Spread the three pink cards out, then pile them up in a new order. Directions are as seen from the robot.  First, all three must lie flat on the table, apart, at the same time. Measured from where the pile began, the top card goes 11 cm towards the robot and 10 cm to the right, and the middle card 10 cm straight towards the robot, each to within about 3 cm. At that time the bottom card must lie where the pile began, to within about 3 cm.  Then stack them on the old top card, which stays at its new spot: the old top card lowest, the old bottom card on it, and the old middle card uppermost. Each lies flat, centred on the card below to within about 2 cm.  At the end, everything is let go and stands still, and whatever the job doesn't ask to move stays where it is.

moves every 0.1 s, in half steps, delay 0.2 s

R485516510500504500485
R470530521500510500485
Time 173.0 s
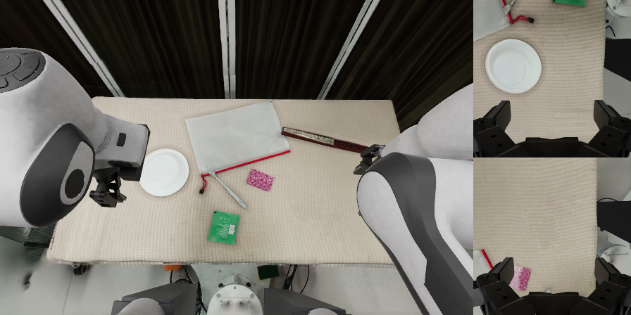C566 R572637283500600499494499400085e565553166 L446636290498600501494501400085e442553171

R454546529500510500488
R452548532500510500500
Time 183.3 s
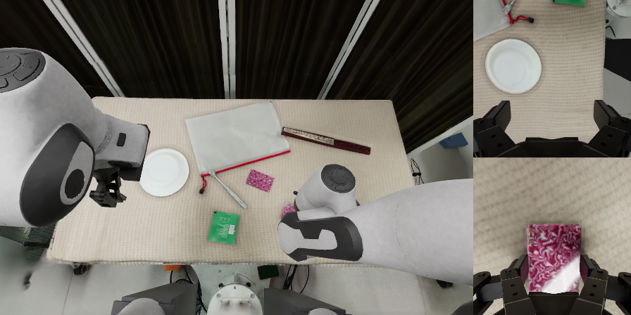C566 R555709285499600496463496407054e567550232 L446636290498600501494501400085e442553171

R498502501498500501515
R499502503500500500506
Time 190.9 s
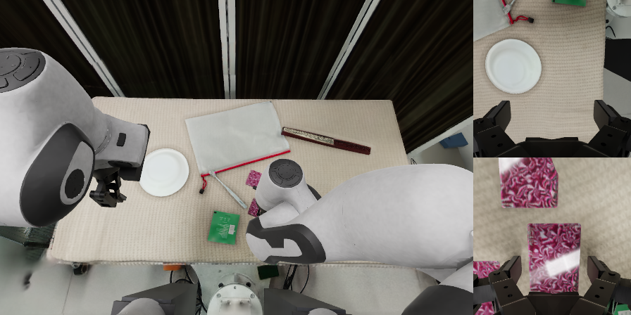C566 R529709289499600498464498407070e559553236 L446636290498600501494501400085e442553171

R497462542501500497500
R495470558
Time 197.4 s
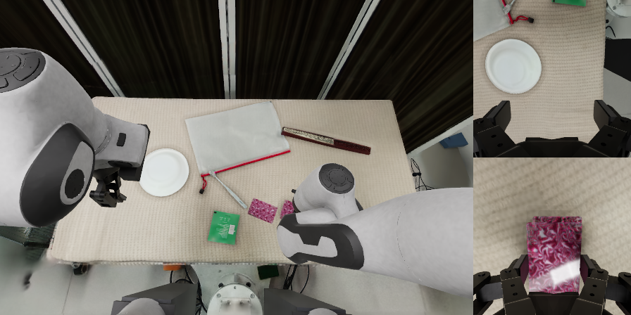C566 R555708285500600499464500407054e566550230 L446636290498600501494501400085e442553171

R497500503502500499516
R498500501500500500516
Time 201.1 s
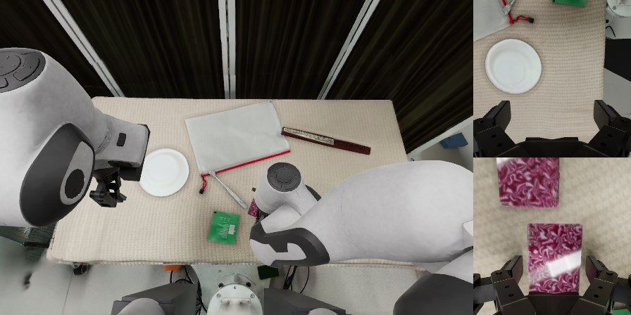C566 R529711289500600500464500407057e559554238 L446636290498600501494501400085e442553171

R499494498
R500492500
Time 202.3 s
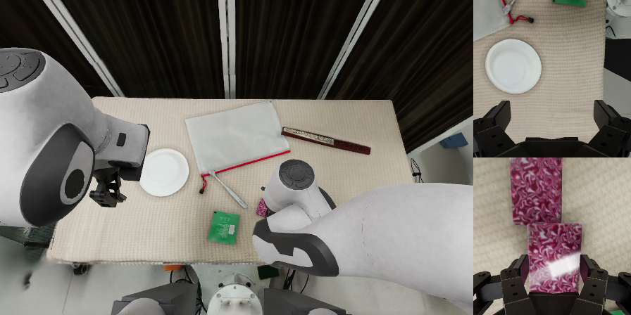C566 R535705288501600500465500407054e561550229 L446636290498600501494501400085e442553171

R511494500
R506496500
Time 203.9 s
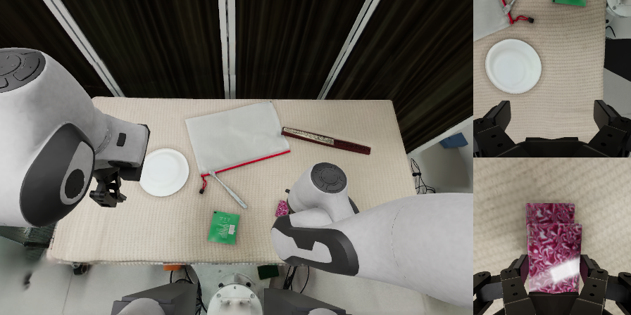C566 R553705285500600499463499407054e565548226 L446636290498600501494501400085e442553171

R509526501
R505516502
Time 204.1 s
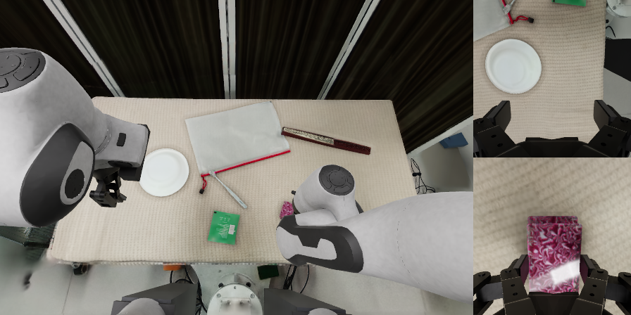C566 R554707285500600499464499407054e566549229 L446636290498600501494501400085e442553171

R498502505502500499516
R498500501502500499516
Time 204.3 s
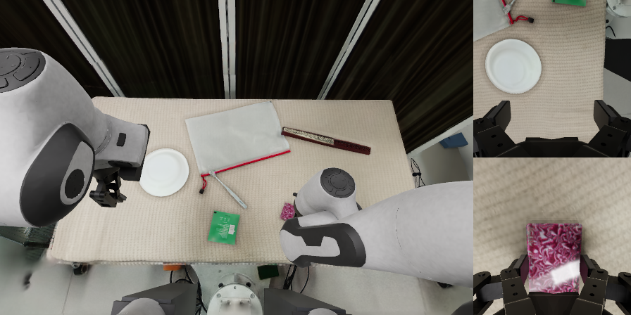C566 R555709285499600500464499407054e567550231 L446636290498600501494501400085e442553171

R501500502500500500514
R500500500500500500505
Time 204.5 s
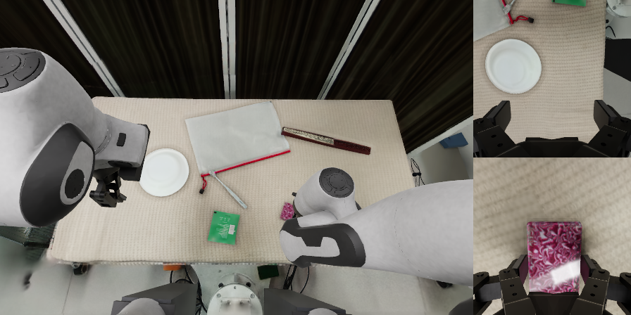C566 R555709285500600500464500407065e567550232 L446636290498600501494501400085e442553171

R498482501
R498462501
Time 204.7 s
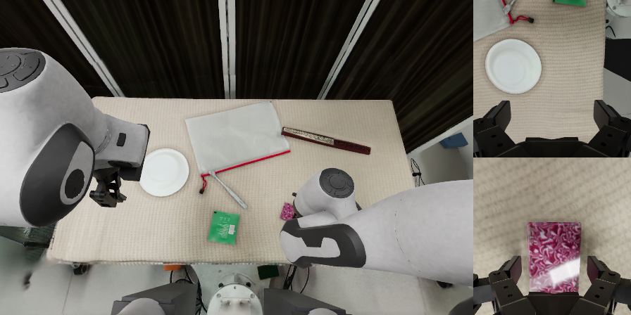C566 R555709285500600500464500407070e566550231 L446636290498600501494501400085e442553171

R500436500
R501422497
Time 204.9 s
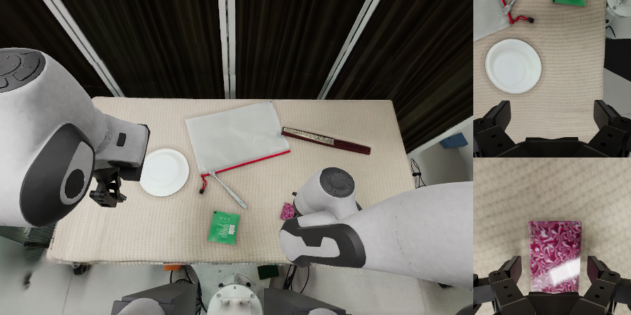C566 R555706286500600500464500407070e566549226 L446636290498600501494501400085e442553171

R499430496
R499442496
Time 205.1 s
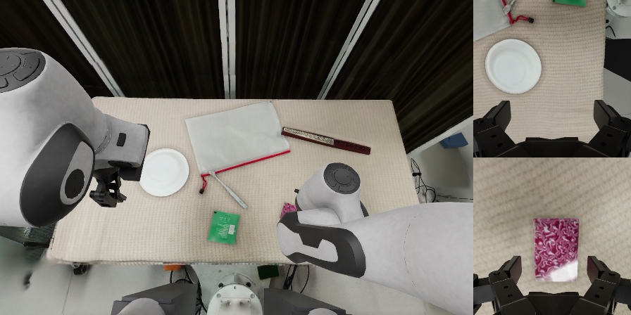C566 R555698286500600500464500407070e564546216 L446636290498600501494501400085e442553171

R499474498
R500494500
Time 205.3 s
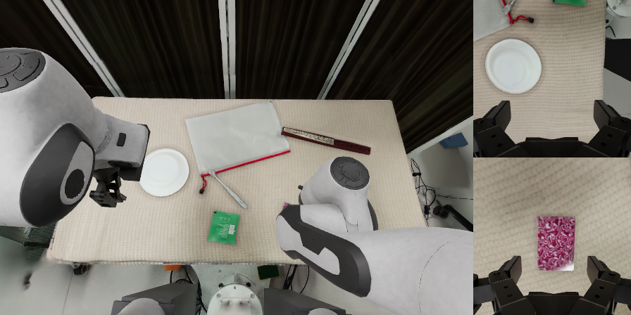C566 R555691285500600500464500407070e562545208 L446636290498600501494501400085e442553171

R500506500
R499504503
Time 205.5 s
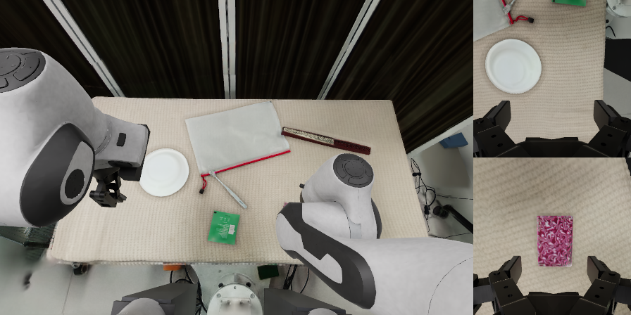C566 R555690285500600500464500407070e562545205 L446636290498600501494501400085e442553171

hold
hold
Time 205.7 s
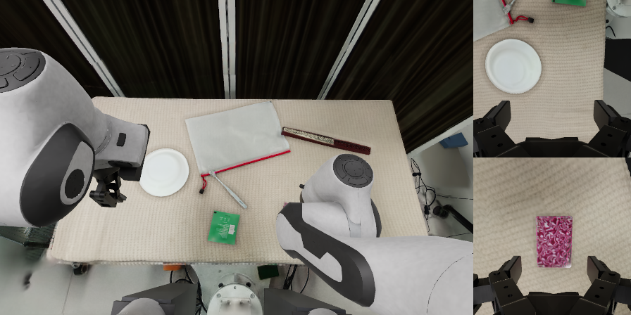C566 R555690285500600500464500407070e562545206 L446636290498600501494501400085e442553171

hold
hold
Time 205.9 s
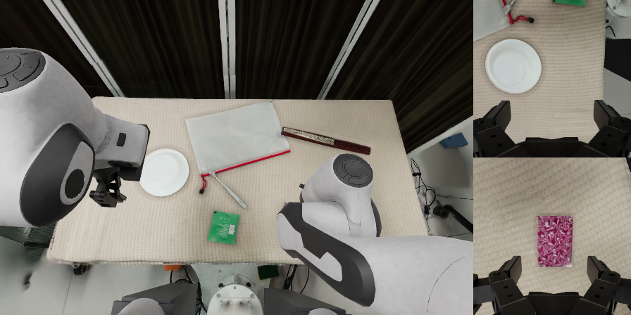C566 R555690285500600500464500407070e562545206 L446636290498600501494501400085e442553171

hold
hold
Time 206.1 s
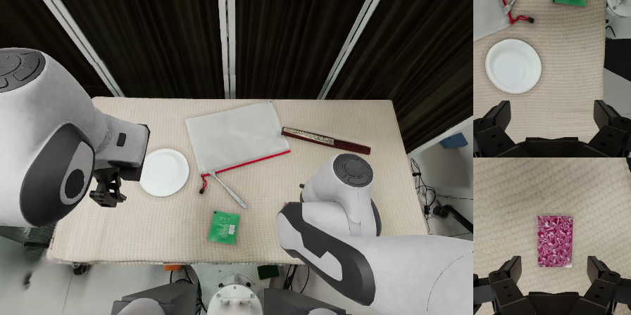C566 R555691285500600500464500407070e562545206 L446636290498600501494501400085e442553171

hold
hold
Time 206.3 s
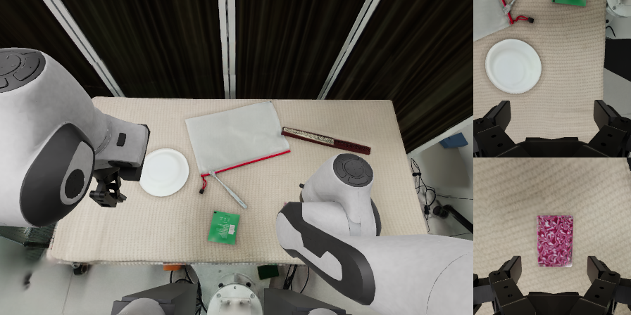C566 R555691285500600500464500407070e562545206 L446636290498600501494501400085e442553171

hold
hold
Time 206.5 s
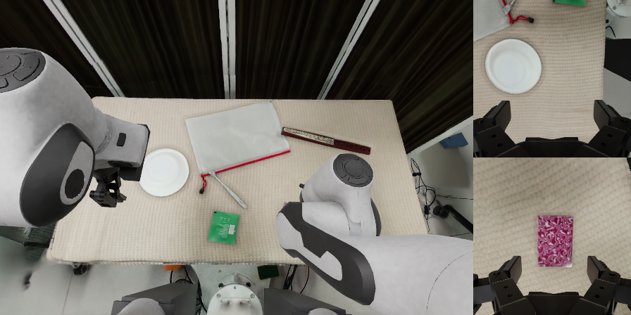C566 R555691285500600500464500407070e562545206 L446636290498600501494501400085e442553171

hold
hold
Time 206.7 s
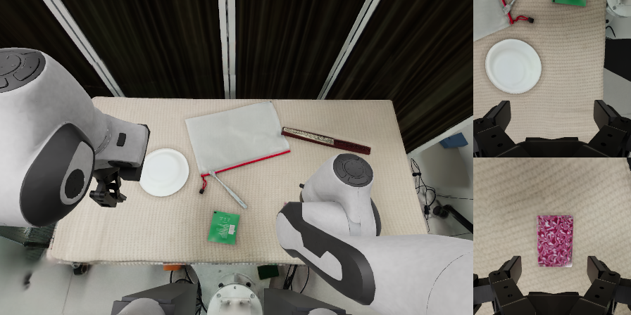C566 R555691285500600500464500407070e562545206 L446636290498600501494501400085e442553171

hold
hold
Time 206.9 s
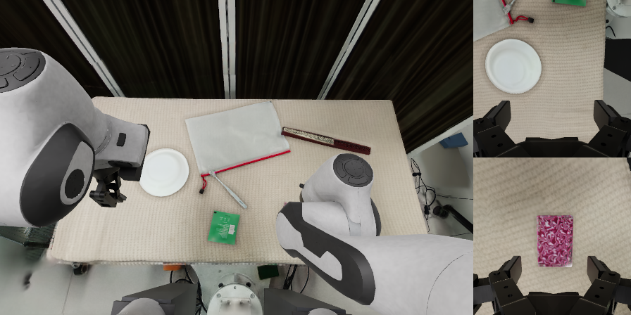C566 R555691285500600500464500407070e562545206 L446636290498600501494501400085e442553171

done
